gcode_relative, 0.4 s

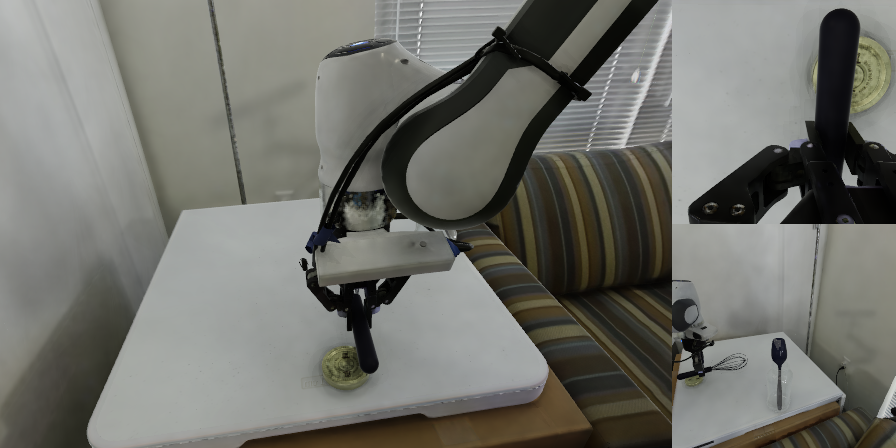R 602 187 56, 1 -1 -100, 56 83 0, 23. Camera 323 462 433, 66 -57 -50, -67 -75 -3

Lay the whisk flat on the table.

G91 G1 X-14.6 Y-39.7 Z-2.9 A0.0 B0.1 C13.2 S0.0
